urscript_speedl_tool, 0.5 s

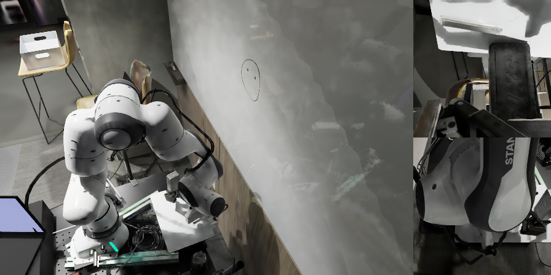R -139 996 767, -51 55 66, -80 -4 -59, 89. Camera 1107, 0 67 74, 100 0 0

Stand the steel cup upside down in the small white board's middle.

speedl(in_tool([0.026, 0.012, -0.119, 0.04, 0.18, 0.11]), a=5)
rq_move(0)
